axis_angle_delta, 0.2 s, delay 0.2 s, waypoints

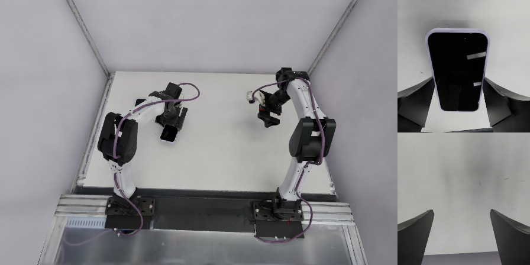R 383 -269 137, 4 39 -92, 100 -10 0, 90. L 367 160 62, 30 -6 -95, -23 -97 -2, 75. Camera -168 14 949, 49 2 -87, 3 -100 0

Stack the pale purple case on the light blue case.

right position: 0.0 0.0 0.1; rotation: -0.93 -0.02 0.38 0.3; gripper: 9.0
left position: 3.9 4.1 3.0; rotation: -0.24 -0.80 0.55 5.0; gripper: 5.4
